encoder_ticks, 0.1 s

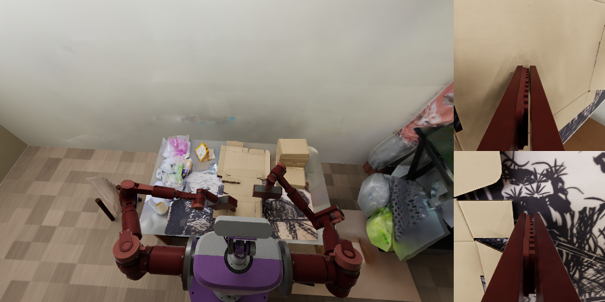R joints 152 -72 -135 -93 53 122 55, 407 -189 34, 0 -3 -100, -5 -100 3, 0. L joints 14 62 14 -114 -66 38 -86, 337 1 19, -3 -62 -78, -5 -78 62, 0. Camera -81 49 1286, 56 1 -83, 5 -100 2
3778,1226,517,985,2655,3435,2672,0,2203,2753,2204,754,1292,2485,1064,0

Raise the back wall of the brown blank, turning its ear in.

3770,1229,506,988,2644,3415,2671,0,2197,2758,2207,756,1282,2494,1066,0
